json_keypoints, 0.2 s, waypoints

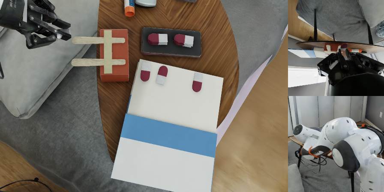R 589 -279 73, 13 -62 -78, 98 21 0, 25. Camera 299 -480 629, 27 0 -96, 10 -99 3
{"arm": {"points": [573.0, -204.5, 165.8, 567.4, -283.3, 72.8, 610.9, -273.9, 72.8]}}

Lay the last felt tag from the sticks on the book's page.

{"arm": {"points": [544.6, -247.1, 171.5, 563.8, -321.0, 78.4, 582.5, -314.0, 78.8]}}
